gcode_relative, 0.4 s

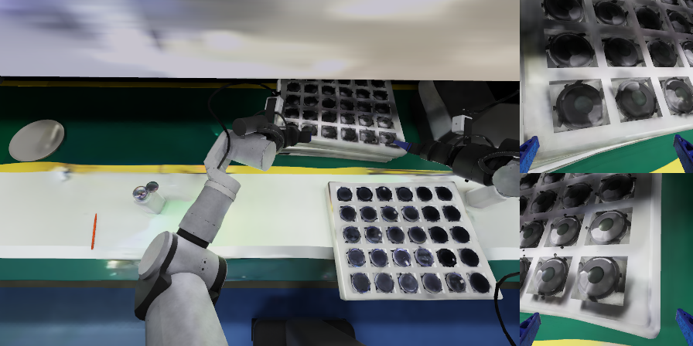R 550 -274 145, 76 31 -58, 9 -92 -38, 103. L 595 91 145, 65 -49 -57, -32 -87 38, 103. Camera 152 199 740, 44 -1 -90, 0 -100 1

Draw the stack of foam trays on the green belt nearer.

T1 G91 G1 X12.3 Y6.8 Z0.8 A0.3 B-1.0 C-1.2 S103.3
T2 G91 G1 X13.6 Y5.9 Z-0.6 A-0.6 B-0.7 C0.1 S103.4
